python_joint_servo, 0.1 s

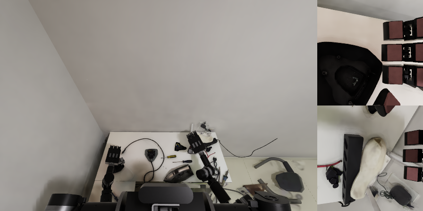R joints 118 -82 -123 -63 -141 14 137, 621 -274 147, 41 72 -57, 89 -45 7, 66, tips -27 91 162, -18 158 184, -23 181 160, -21 200 131. L joints 85 95 79 83 119 9 85, 509 420 83, 46 -62 -63, -68 -70 20, 18, tips -17 -101 154, -33 -114 134, -39 -136 113, -38 -153 86. Camera -51 12 1410, 68 2 -73, 1 -100 -2
right.servo_j([2.054, -1.432, -2.142, -1.098, -2.469, 0.247, 2.396])
right.gripper.move(0.066)
right.move_thumb(-0.027, 0.091, 0.162)
right.move_index(-0.018, 0.158, 0.184)
right.move_middle(-0.023, 0.181, 0.160)
right.move_ring(-0.021, 0.200, 0.131)
left.servo_j([1.478, 1.659, 1.381, 1.444, 2.078, 0.153, 1.478])
left.gripper.move(0.018)
left.move_thumb(-0.017, -0.101, 0.154)
left.move_index(-0.033, -0.114, 0.134)
left.move_middle(-0.039, -0.136, 0.113)
left.move_ring(-0.038, -0.153, 0.086)

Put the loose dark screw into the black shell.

right.gripper.move(0.065)
right.move_middle(-0.022, 0.182, 0.160)
right.move_ring(-0.020, 0.201, 0.132)
left.servo_j([1.474, 1.651, 1.393, 1.440, 2.061, 0.142, 1.476])
left.gripper.move(0.017)
left.move_thumb(-0.016, -0.101, 0.153)
left.move_index(-0.032, -0.114, 0.134)
